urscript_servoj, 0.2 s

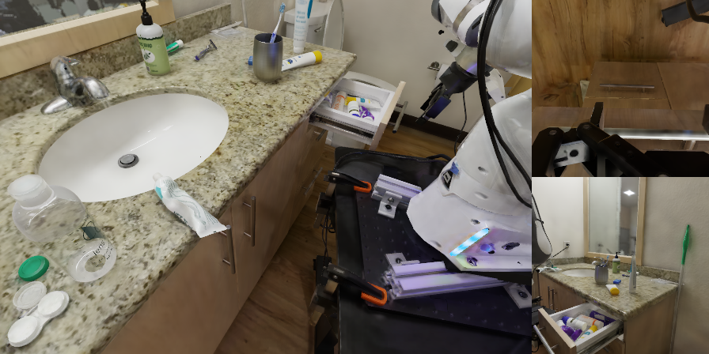R joints -82 21 -15 -145 65 158 -140, 421 -59 -65, 9 24 -96, -94 34 -1, 88. Camera -339 295 355, 69 9 -71, 18 -98 4
servoj([-1.4349, 0.3625, -0.2566, -2.5323, 1.1366, 2.7514, -2.4383])
rq_move(0)

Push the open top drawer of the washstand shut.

servoj([-1.4625, 0.4984, -0.1968, -2.4238, 1.2347, 2.7565, -2.5069])
